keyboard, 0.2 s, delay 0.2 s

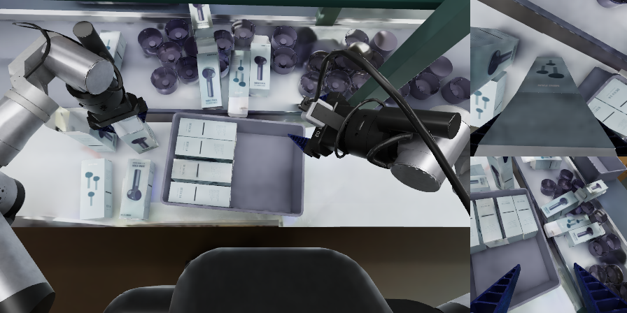R 164 587 241, -56 70 44, 40 -24 89, 77. L -274 717 274, 0 100 0, 91 0 41, 78. Camera 884, 3 97 25, 100 -3 0

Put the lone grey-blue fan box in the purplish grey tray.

R> a20 f2 s3 q8 l3 x1 L> x11
